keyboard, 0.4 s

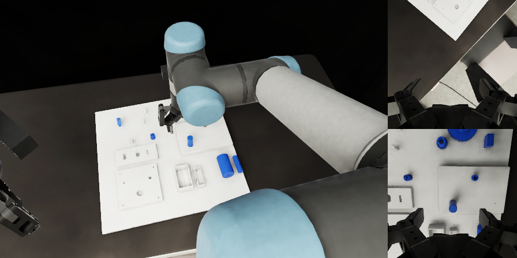R -22 657 462, 0 100 0, 97 0 23, 84. L -278 447 165, -1 100 2, 79 2 -61, 85. Camera 756, -1 82 57, 100 1 0

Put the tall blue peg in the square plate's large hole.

R> d2 f16 s5 x56
